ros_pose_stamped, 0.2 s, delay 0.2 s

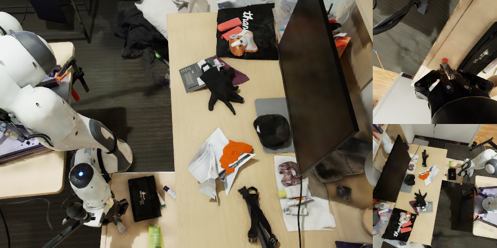R 307 -447 -38, 10 -21 -97, 89 46 -1, 15. Camera 524 -660 1140, 6 44 -90, 99 -10 1
pose: {position: {x: 0.3070, y: -0.4465, z: -0.0375}, orientation: {x: 0.515, y: 0.849, z: -0.063, w: 0.099}}
gripper: {position: 0.0153}

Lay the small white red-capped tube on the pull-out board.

pose: {position: {x: 0.3098, y: -0.4552, z: -0.0484}, orientation: {x: 0.511, y: 0.850, z: -0.063, w: 0.106}}
gripper: {position: 0.0297}
